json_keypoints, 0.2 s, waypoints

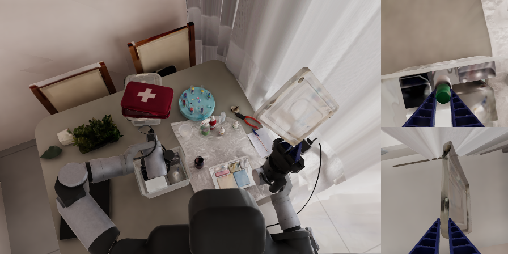R 314 -290 505, 10 -12 99, 87 48 -3, 13. L 394 170 121, 31 5 -95, 16 -99 0, 20. Camera 18 52 1320, 40 -2 -91, -5 -100 0
{"right": {"points": [301.2, -275.5, 387.0, 299.1, -298.2, 506.0, 328.4, -281.9, 504.9]}, "left": {"points": [356.1, 163.9, 234.7, 396.7, 149.8, 120.9, 390.4, 189.4, 120.8]}}

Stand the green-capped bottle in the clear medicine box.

{"right": {"points": [301.4, -275.3, 386.9, 305.1, -294.7, 505.7, 322.6, -285.0, 505.0]}, "left": {"points": [355.4, 164.5, 222.8, 394.5, 156.6, 108.8, 390.1, 184.2, 108.7]}}
